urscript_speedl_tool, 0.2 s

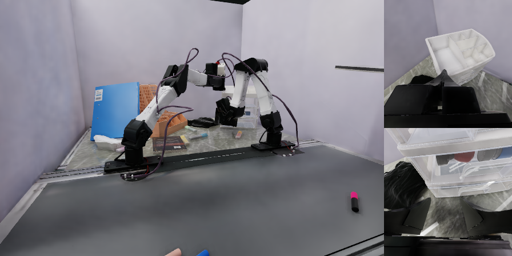R 221 267 1204, 25 22 94, 96 6 -27, 86. L 202 50 1236, 57 4 82, 82 1 -57, 0. Camera 307, 0 24 97, 100 0 0

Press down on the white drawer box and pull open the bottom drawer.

speedl(in_tool([-0.004, 0.004, 0.017, 0.14, 0.00, 0.01]), a=5) # right
rq_move(1) # right
speedl(in_tool([-0.066, 0.006, 0.025, -0.03, -0.05, -0.04]), a=5) # left
rq_move(255) # left
